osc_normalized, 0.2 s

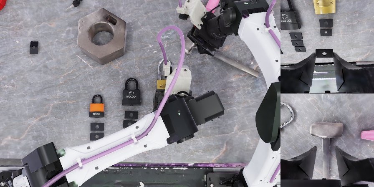R 426 -199 48, 10 40 -91, 90 -43 -9, 48. L 194 -83 106, 31 0 -95, -4 -100 -1, 41. Camera 142 -6 851, 15 0 -99, 1 -100 0

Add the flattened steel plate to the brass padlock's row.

[0.000, 0.000, 0.000, 0.000, 0.000, 0.000, -0.08, -0.043, -0.037, -0.143, -0.008, -0.003, 0.007, 0.30]
